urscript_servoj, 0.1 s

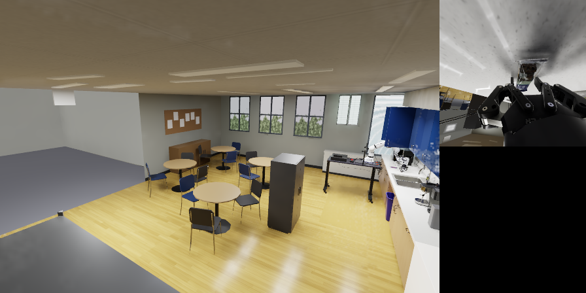R joints -14 54 -1 -92 -53 127 134, 582 -283 12, -21 -61 -76, 94 -33 0, 56. Camera -350 -6208 1535, -54 82 -21, 83 55 0
servoj([-0.2430, 0.9476, -0.0097, -1.6100, -0.9304, 2.2234, 2.3369])
rq_move(92)

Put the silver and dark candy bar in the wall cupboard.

servoj([-0.2417, 0.9459, -0.0098, -1.6188, -0.9341, 2.2272, 2.3445])
rq_move(214)
